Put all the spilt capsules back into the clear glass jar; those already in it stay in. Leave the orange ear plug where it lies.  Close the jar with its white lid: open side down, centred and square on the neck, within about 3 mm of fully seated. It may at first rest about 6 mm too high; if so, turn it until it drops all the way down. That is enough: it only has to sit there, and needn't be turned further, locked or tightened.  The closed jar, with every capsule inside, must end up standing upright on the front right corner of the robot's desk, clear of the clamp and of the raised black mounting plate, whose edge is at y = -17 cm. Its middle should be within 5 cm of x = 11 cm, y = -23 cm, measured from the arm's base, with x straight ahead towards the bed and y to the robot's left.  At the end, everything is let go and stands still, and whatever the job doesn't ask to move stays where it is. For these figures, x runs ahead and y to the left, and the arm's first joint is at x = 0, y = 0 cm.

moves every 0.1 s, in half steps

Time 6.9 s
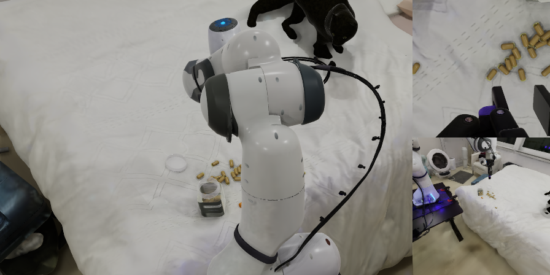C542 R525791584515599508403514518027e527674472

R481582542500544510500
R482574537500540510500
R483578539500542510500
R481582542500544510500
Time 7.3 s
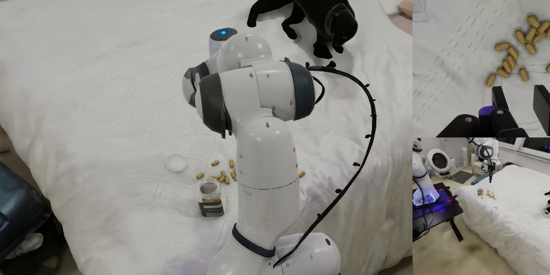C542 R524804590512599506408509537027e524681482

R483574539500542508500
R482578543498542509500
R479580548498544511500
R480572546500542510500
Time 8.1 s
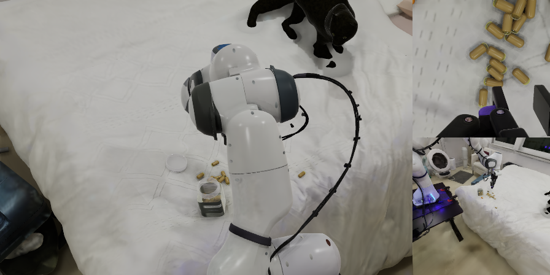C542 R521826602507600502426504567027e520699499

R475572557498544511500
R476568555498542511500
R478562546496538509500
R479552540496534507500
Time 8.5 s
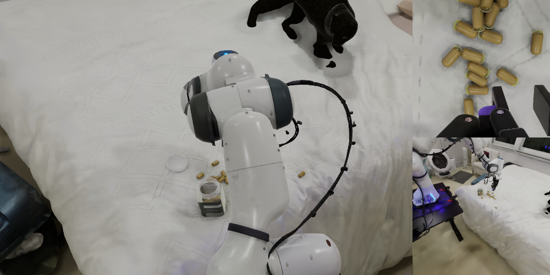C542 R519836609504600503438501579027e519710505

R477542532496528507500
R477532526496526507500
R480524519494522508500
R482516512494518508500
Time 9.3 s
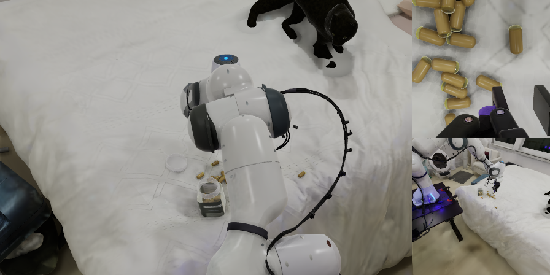C542 R517843615502600502449499586027e519720509

R482512504495514505500
R484508502495512505500
R485504497495510505500
R486500495495510505500
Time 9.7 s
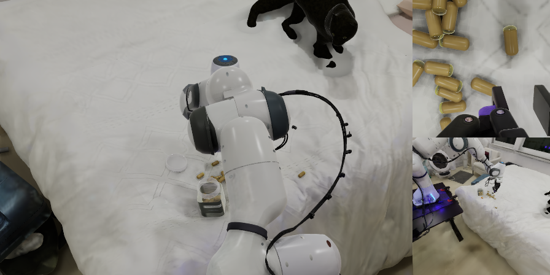C542 R517845616502600502450499587027e519722510

R486498495495510505500
R488496493495510505500
R488498495495508505500
R493498496497504503500
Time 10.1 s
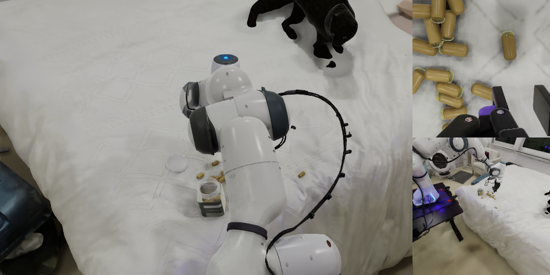C542 R516844616501600501453500588027e519722510

R495500497
hold
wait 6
R496504499500494500500
R491510496500490500500
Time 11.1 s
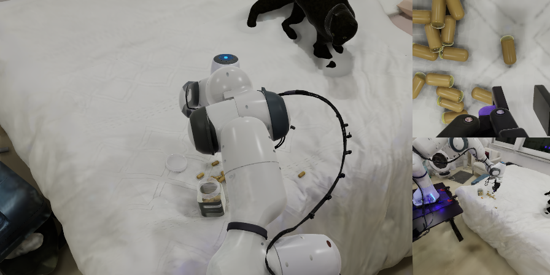C542 R515844615500600500454500589027e519723510

R482520494500480500500
R478528493500470500500
R478534493501470498500
R481536496503472497500
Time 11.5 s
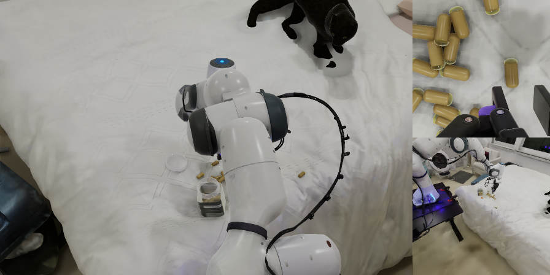C542 R511848613498600498446501584027e518724511

R485536499503480497500
R488536503505484497500
R496526507505488497500
R500516510505490495500
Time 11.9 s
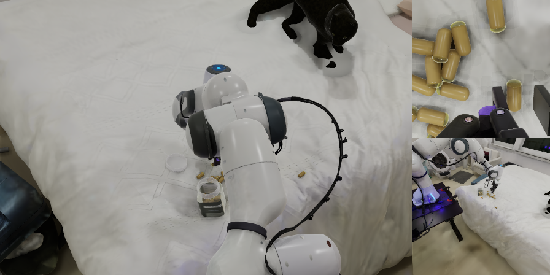C542 R508852612498600497442501581027e518727511

R503508512505492495500
R505502511505492495500
R504502509505494495500
R506502507505494495500
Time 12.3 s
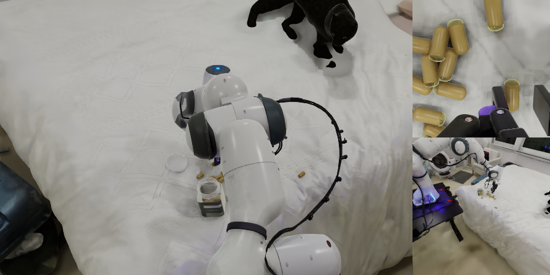C542 R508853613498600498441501581027e518727511

R503504505505494497500
R503504503503496497500
R501510498
R502514493
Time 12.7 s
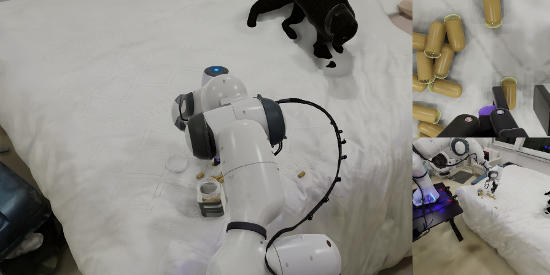C542 R508854613499600500439500580027e518728511

R504518493
R504518493
R504516493
R504512493
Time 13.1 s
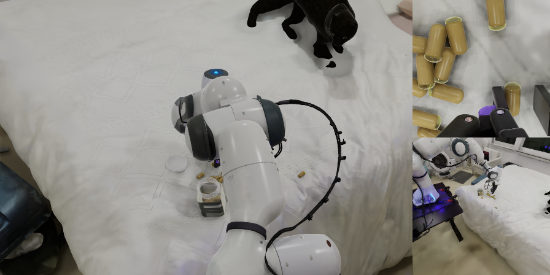C542 R508855613500600500439500579027e517729512

R504512493500500500473
R504512493500500500473
R504512493500500500477
R506512490498500500487
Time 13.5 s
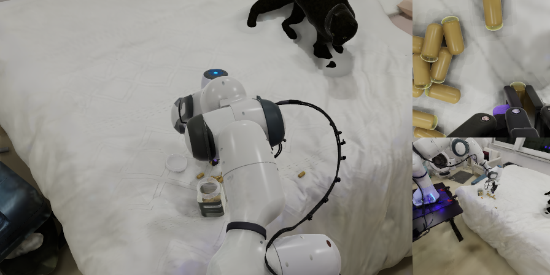C542 R508855614500600501439499579009e517729512

R506512490498500499491
R506514490498502499491
R506496492498502499491
R505480497
R504446491500496498491
R503412487499488496491
R500376467500478492491
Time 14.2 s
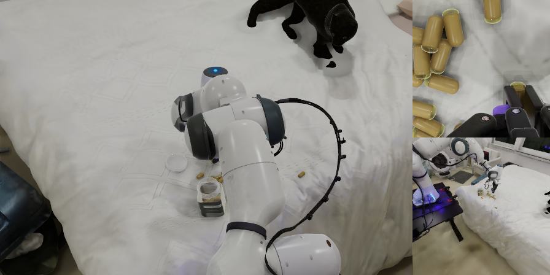C542 R509854614500600501437499578009e517728511

R497350443500470490491
R495350409497462488491
R496386413496472491491
R497398394496470491491
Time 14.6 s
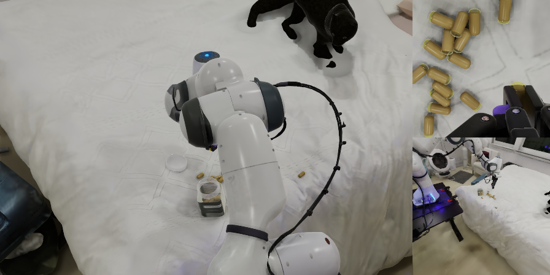C542 R507835609506600503424502565009e515711504

R500426387498470492491
R498444379500468492491
R495454378500470492491
R494460374500472492491
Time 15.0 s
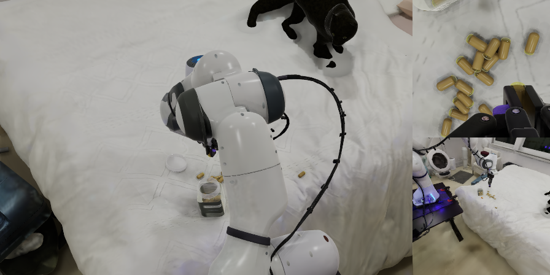C542 R506830596510599504415507552009e514699497

R495464376502472493491
R494466382502474493491
R498466408501482496491
R499466420501484498491
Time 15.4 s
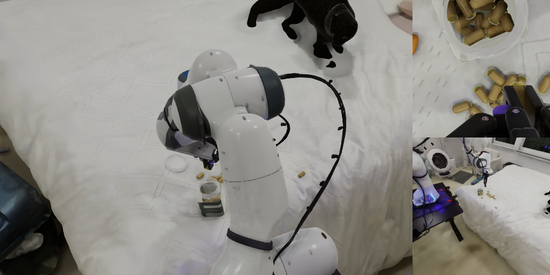C542 R504829583514599506409510541009e512691490

R502468432501486498491
R504470437501488498491
R501472442501490498491
R500472451502490500491
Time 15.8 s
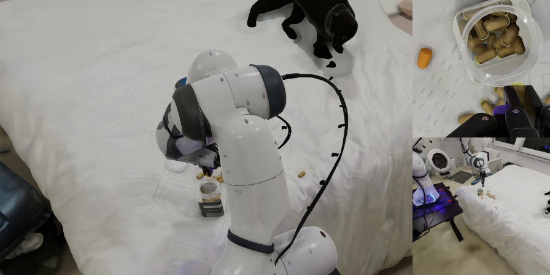C542 R504829576515599507407512535009e512687486

R501472461502492500491
R502472465502494500491
R502472467
R500472467502494500491
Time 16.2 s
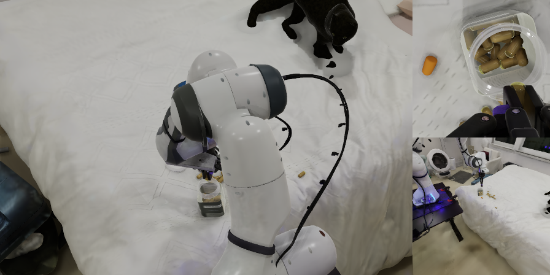C542 R503829572516598508406512532009e512685484

R500474467502494500491
R499474471
R501474479
R503474485
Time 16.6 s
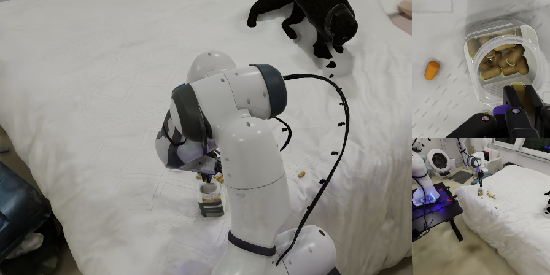C542 R503828570516598508405513530009e512684482

R504474489
R504476489
R504476489
R502478489
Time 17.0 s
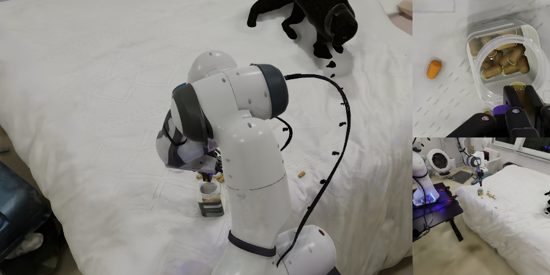C542 R503827569516598508405513530009e512684481

R500484492
R501492494
hold
hold
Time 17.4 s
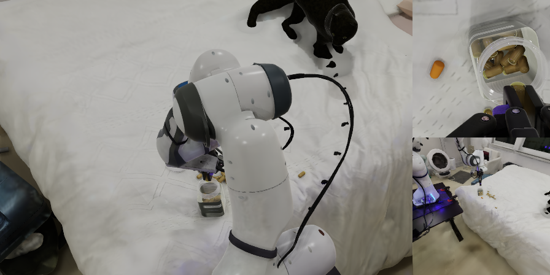C542 R503825568515598509405512530009e514682479

R500504502
R499504504
R499504504
R499504504
R499504504
R499504504
R499504504
R499504504
R499504504
R499504504
R499502504
R499502506
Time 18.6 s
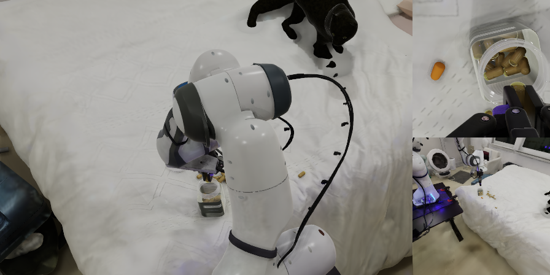C542 R503825568515598509405512530009e513682479

R499500504
hold
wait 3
R500514498
R501528496
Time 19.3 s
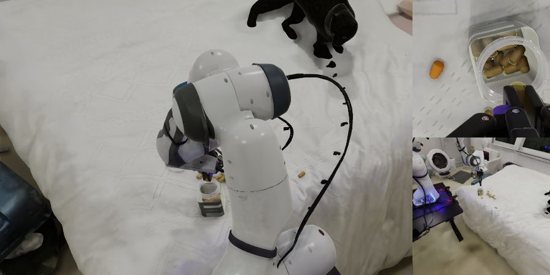C542 R503826568516598509405512530009e513682480

R501544494
R502556491
R502556491
R500550492500500498491
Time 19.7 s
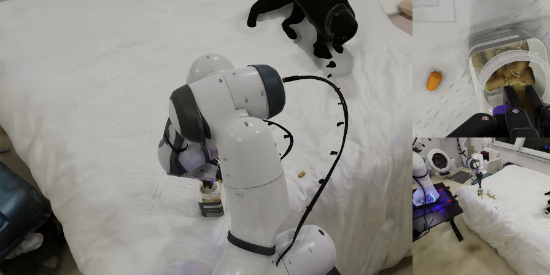C542 R504833567516598509405513530009e511685483

R499532494500500500514
R498514499500500500507
R499502502500500500507
R500498502
